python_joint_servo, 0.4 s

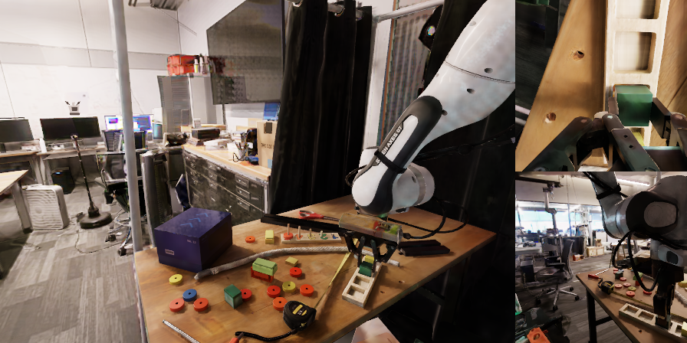R joints -25 2 0 -152 -1 155 55, 390 -180 35, 1 0 -100, 98 18 1, 31. Camera 132 481 487, 71 -66 -25, -69 -72 -3
arm.servo_j([-0.434, 0.039, 0.000, -2.647, -0.018, 2.708, 0.964])
arm.gripper.move(0.031)

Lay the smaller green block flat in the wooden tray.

arm.servo_j([-0.434, 0.064, -0.001, -2.640, -0.020, 2.724, 0.965])
arm.gripper.move(0.000)
